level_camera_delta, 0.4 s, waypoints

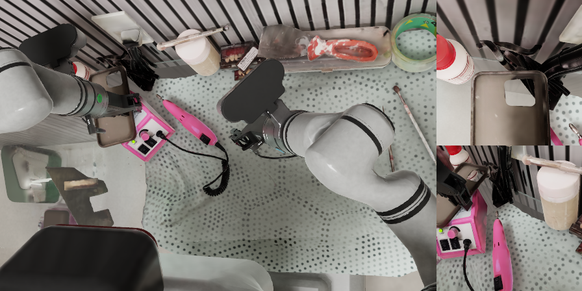R -158 774 148, -51 83 23, 70 24 68, 41. L -383 781 190, -3 99 11, 98 0 19, 18. Camera 855, -26 96 14, 96 26 0

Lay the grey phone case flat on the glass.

R500500500500500500499 L500500500499499499482
